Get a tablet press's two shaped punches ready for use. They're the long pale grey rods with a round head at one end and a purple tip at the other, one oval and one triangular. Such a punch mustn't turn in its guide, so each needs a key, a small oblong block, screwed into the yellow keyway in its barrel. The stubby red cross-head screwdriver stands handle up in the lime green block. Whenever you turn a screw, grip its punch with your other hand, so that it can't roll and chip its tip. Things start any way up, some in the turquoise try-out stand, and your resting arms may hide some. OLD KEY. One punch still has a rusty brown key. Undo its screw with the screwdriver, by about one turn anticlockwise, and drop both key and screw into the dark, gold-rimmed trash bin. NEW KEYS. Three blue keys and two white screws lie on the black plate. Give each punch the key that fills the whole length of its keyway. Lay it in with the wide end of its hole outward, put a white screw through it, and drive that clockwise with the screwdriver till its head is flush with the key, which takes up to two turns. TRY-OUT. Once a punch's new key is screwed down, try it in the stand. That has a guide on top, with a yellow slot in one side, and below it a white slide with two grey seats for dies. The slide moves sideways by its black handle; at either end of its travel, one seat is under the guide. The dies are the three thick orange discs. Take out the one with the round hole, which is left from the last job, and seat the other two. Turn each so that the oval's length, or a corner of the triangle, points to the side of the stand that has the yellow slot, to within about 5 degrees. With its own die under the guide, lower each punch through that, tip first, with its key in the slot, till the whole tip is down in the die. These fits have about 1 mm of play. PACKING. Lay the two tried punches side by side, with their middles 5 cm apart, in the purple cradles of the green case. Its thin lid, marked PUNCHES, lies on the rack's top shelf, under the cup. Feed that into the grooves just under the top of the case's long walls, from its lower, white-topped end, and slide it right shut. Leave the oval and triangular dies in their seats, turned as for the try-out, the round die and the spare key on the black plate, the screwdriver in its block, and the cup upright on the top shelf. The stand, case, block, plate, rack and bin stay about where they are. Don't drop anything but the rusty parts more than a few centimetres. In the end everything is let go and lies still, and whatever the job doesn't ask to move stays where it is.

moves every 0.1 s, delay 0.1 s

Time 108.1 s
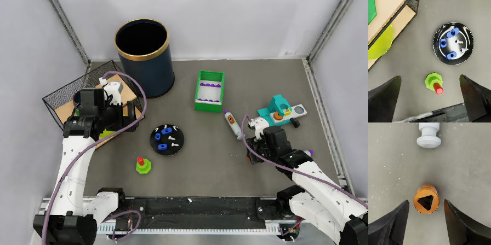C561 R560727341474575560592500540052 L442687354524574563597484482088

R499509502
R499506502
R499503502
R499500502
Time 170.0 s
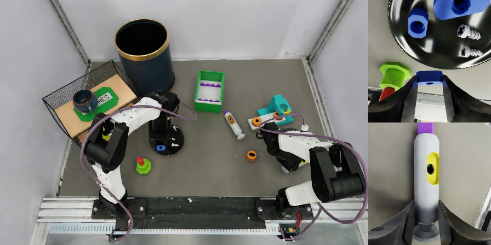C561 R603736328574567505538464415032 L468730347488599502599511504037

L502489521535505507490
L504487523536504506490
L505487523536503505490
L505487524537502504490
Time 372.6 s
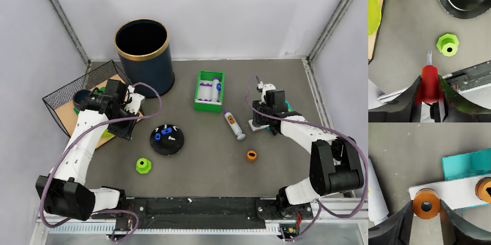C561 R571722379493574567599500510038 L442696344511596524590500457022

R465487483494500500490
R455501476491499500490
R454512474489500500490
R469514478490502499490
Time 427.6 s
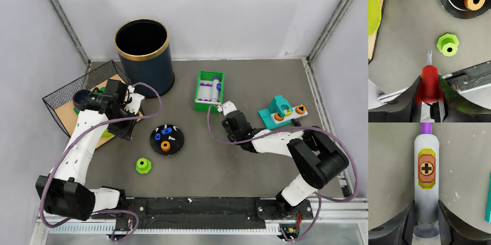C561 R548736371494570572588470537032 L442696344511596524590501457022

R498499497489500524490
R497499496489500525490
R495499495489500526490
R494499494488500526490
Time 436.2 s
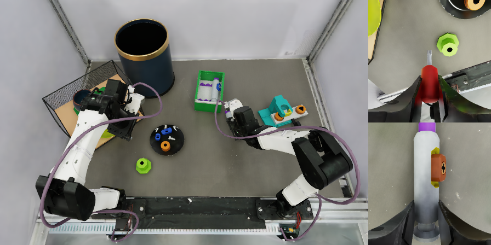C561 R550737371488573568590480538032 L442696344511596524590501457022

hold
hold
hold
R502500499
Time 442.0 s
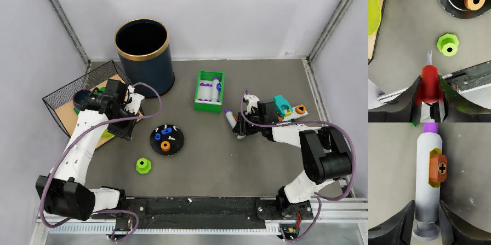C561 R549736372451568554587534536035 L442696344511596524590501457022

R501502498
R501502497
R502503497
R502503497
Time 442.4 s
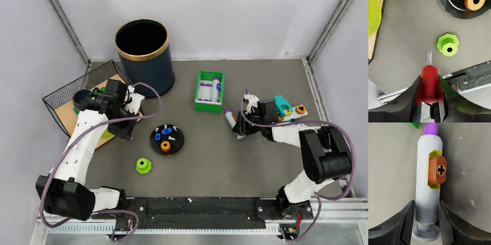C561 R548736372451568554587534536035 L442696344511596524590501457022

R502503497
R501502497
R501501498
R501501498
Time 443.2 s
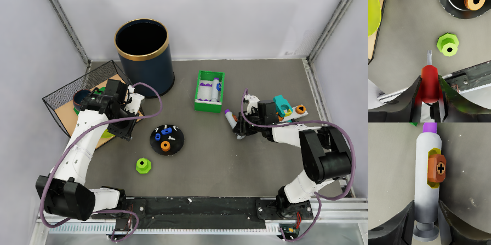C561 R549736371451568554587535536032 L442696344511596524590501457022

R501501499499500499468
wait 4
R501486498
R501471496
R501470497
R498464491501500494490
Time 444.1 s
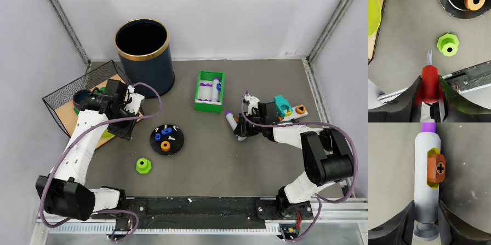C561 R550735367453573550588535533032 L442696344511596524590501457022

R495461487503500489490
R493466490505500490490
R490466491506499487490
R493470495506501483490
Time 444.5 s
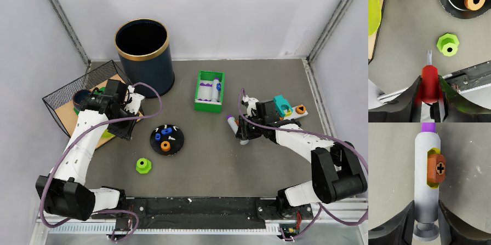C561 R550728360460578548591526533032 L442696344511596524590501457022

R492470499506502479490
R491466502508502478490
R492464508511504478490
R494465510512505477490
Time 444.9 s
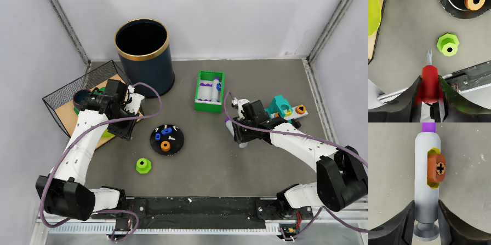C561 R547724356477586546593505537032 L442696344511596524590501457022

R493467512513505476490
R492469513514505475490
R492472513515505475490
R493472512516504475490
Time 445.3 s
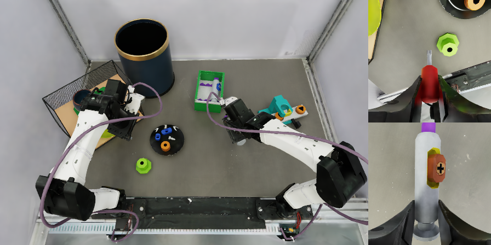C561 R543718355498586551590480538032 L442696344511596524590501457022

R492472511518503476490
R491472511520503476490
R489474508521501477490
R488476506522500477490
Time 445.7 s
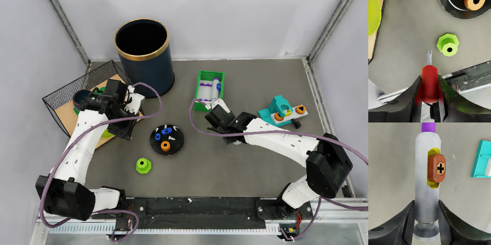C561 R540714355516579559581455538032 L442696344511596524590501457022

R487478502523499478490 L509503504500508501490
R485478499525498478490 L518506508501516501490
R483481494525496480490 L525508512502523501490
R484482492525495482490 L528508515503526500490
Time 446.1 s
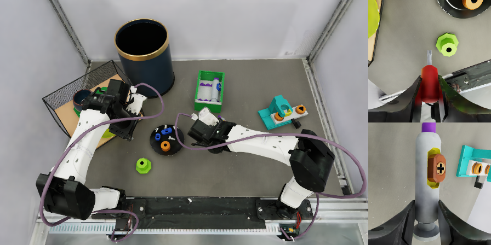C561 R535714351528566570566434536032 L445698345512597522586501449022

R488482495522496486490 L523505514504522500490
R490483497520497490490 L518502512504518499490
R492484498518498492490 L516500510504515499490
R492484498517498494490 L515499509504513498490
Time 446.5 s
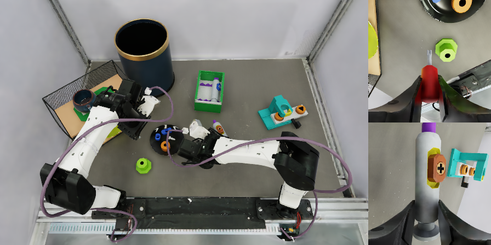C561 R532715347531555578555423533032 L450699347514597521576503435022

R491485497515497495490 L514499508503512498490
R491485498514497496490 L513498508503510498490
R491485499514497496490 L513498508502510498490
R491486499514497496490 L513498508503510498490
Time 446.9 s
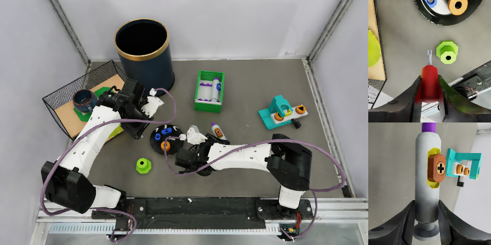C561 R531716344532550581550419530032 L452700348515597521571504430022

R491486499513496495490 L514497508503510498490
R491484501513497497490 L512496508503508497490
R492482504512498498490 L510496507503506497490
R493482506511498499490 L509496507502504497490
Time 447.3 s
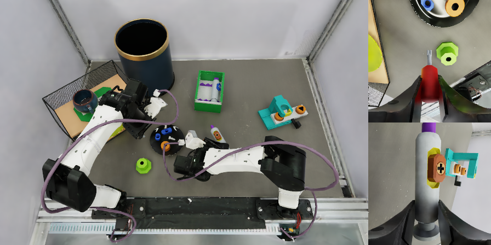C561 R530717342532547582547417529032 L453700348516596521568504426022

R493482507510498500490 L508496506502504497490
R494483506510498500490 L508496506502504497490
R494483506510498500490 L508496506502504497490
R494484506509498500490 L507496505502503498490
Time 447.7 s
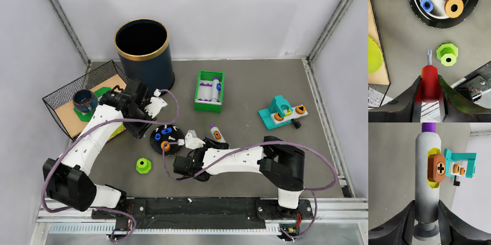C561 R529715343532544584547416526032 L454700349518596521566504425022

R495487505508498499490 L505497503
R498491504506499499490 L503499501
R500495502503499499490
R500498501
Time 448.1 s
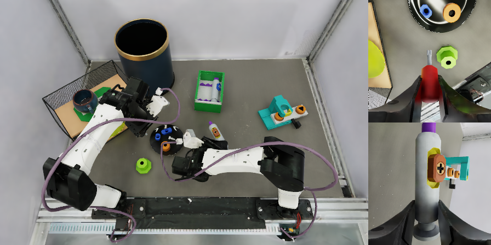C561 R529712344531539587546414522032 L455699350519596522565504424022

hold
hold
L508500503501508501490
L516500505503516501490
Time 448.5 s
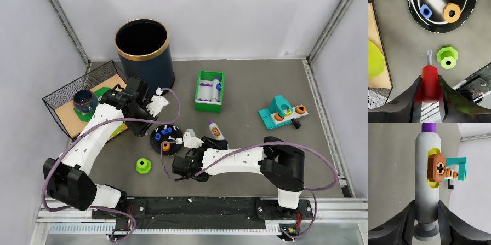C561 R529712344531538587546414522032 L455699350520596522564504424022

L523499507504522501490
L526497508505525501490
L526495509506526501490
L526493509507527501490
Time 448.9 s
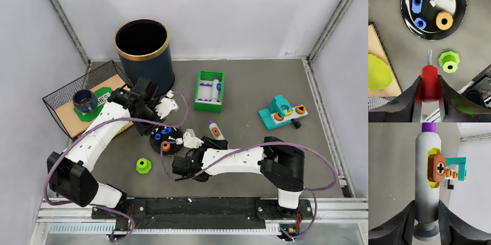C561 R529712344531538587546414522032 L464699352524595520542509410022

L525493507507527502490
L525492506507527502490
L526491505507527502490
L526491504507527503490
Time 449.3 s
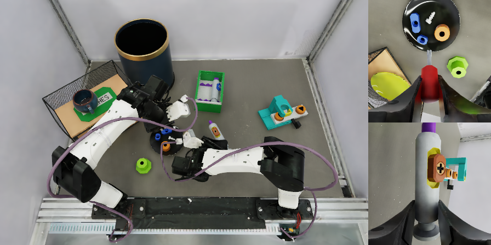C561 R528712344531538587546414522032 L471697354527594520520515403022

L526490503508527503490
L526490501508527504490
L526491500508527504490
L526490500508527505490
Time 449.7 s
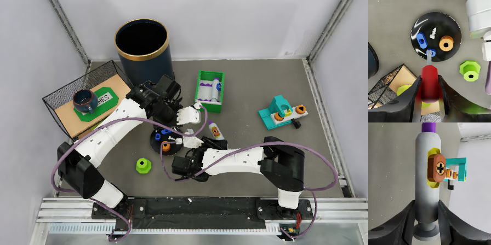C561 R528712344531538587546414522032 L481694354531593519492523403022

L526491499508526506490
L526491498508526507490
L525492496508525508490
L524492496509525509490
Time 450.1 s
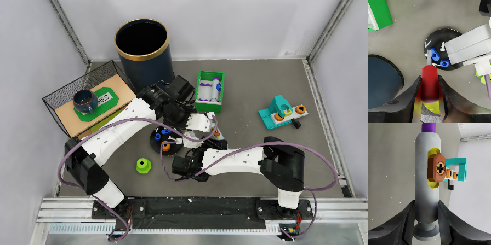C561 R528712344531538587546414522032 L493690354535592518466530411022

L525493495509524510490
L526494495509524510490
L528495494510524511490
L527497494510523511490
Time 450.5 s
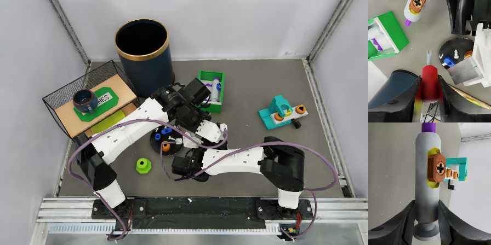C561 R528712344531539587546414522032 L505687352535592517443535426022

L516498496507517509490
L512502498506513509490
L509504500506510508490
L510505500506509508490
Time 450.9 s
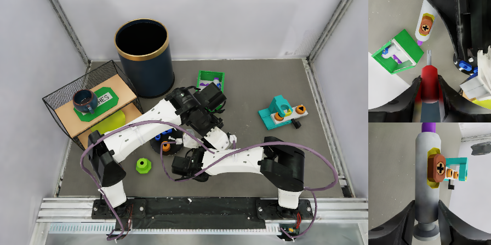C561 R528712344531539587546414522032 L513687350534593517430537439022

L510506498505509508490
L505504500504506506490
L500505503503503505490
L496506503502501504490
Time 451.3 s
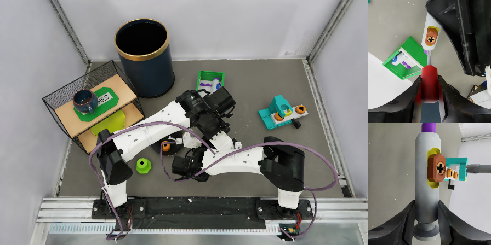C561 R528712344531539587546414522032 L518689349532593516423536447022

L496508504502500504490
L497510504502499504490
L498513504502499504490
L498514504502499504490
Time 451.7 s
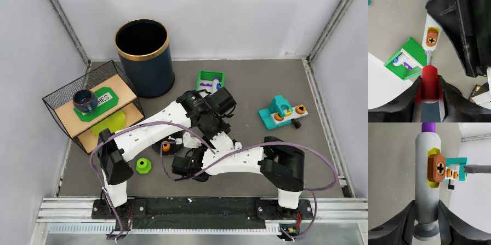C561 R528712344531539587546414522032 L518689349532593517423536448022

L497513503501499504490
L495512502501499504490
L494510502501499504490
L493510502501499504490
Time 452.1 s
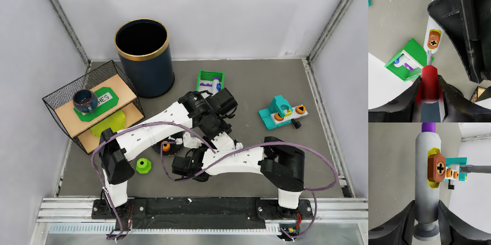C561 R528712344531539587546414522032 L519690350532593517423536448022

L493509502501499504490
L493509502501499504490
L493507501501499504490
L495504501
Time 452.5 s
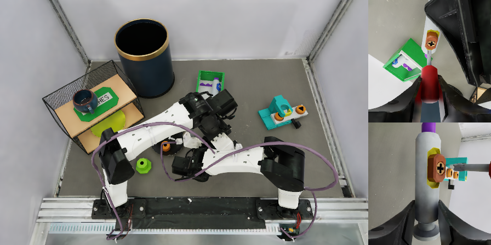C561 R528712344531539587546414522032 L518692350530594517422535448022

L497501501
hold
hold
hold
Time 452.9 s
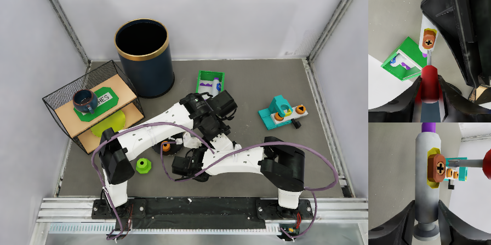C561 R528712344531539587546414522032 L518693350529594518422534448022

L500500499497494499490
L501500498495488498490
L502501498493478497490
L503500498490470496490
L503497497489464495490
L501496496488461494490
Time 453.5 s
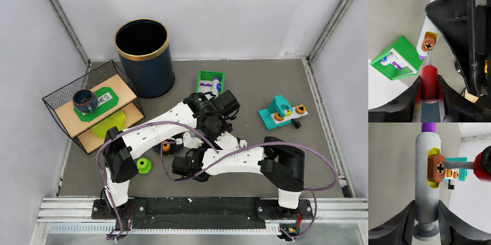C561 R528712344531539587546414522032 L519694350528595517435532431022

L499496496489464495490
L498497495490468496490
L498497496493477498490
L497496497495485499490
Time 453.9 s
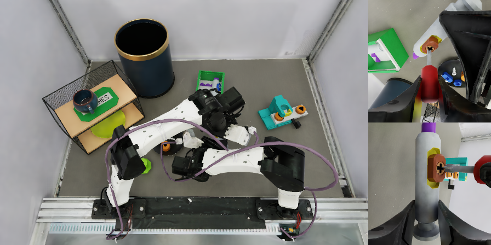C561 R528712344531539587546414522032 L520695349526595517459527413022

L497495498497491499490
L497495499499494499490
L498494499499495499490
L499494500499496499490
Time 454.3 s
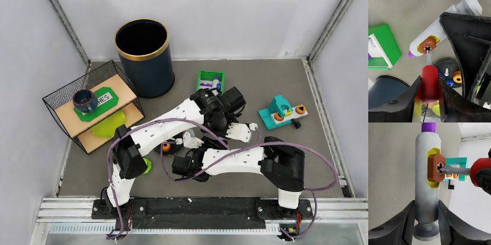C561 R528712344531539587546414522032 L519695349525595517464525410022

L499494500
L500496501
hold
L499502500
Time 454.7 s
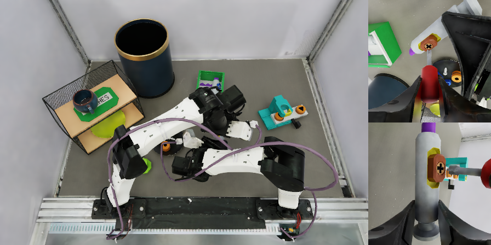C561 R528712344531539587546414522032 L519693349526595517467526409022

hold
hold
hold
hold
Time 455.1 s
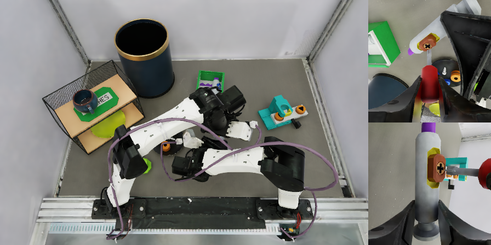C561 R528712344531539587546414522032 L519694349525595517467525409022

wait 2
L501502502
L502504503
L503506503
L504508503
L504508503
L504509503
L504508502
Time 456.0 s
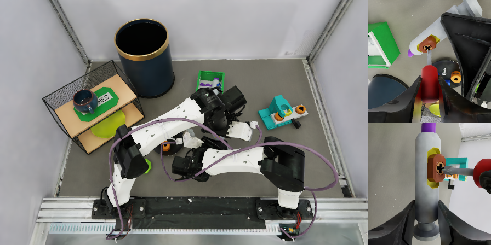C561 R528712344531539587546414522032 L520694349525595517467525409022

L502508501
L502507501
L501507501
L501507501
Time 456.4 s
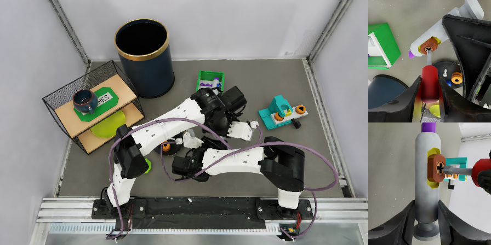C561 R528712344531539587546414522032 L520695349526595517467525409022

L501507501
L501505501
L501502501
hold
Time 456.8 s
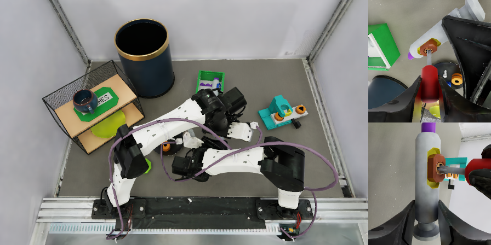C561 R528712344531539587546414522032 L520696349526595517467525409022

hold
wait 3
L498501501499496500490
L496503502498491499490
L495503502498491499490
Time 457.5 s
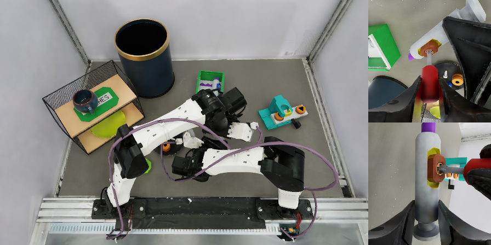C561 R528712344531539587546414522032 L520696349526595517467525409022

L494502502498493499490
L495500501498495499490
L494499501499496500490
L494498501499496500490
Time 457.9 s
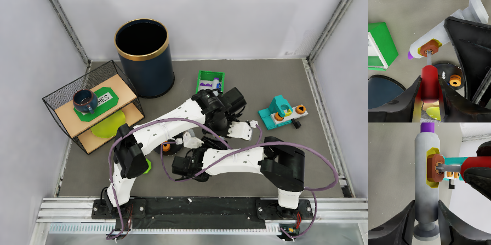C561 R528712344531540586546414523032 L520697350525595517470525408022

L494498501499496500490
L494498501499496500490
L494498501499497500490
L495499501499497500490
L497500500
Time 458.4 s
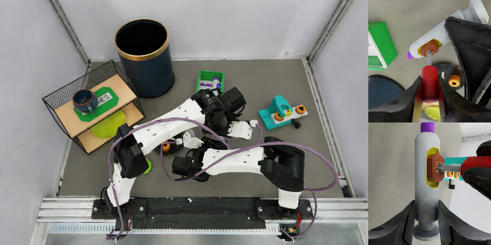C561 R528713344531540586546414523032 L520697350526595517472524407022

L499500499
L500501499
hold
hold
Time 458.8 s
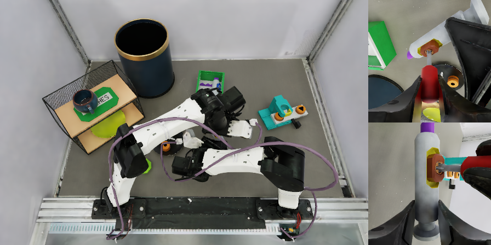C561 R528713344531540586547415523032 L520697350526595517474524406022

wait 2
L501502499
L501503500
L501503499497489499490
L501502499494477496490
L501502499488459493490
L502502499484445490490
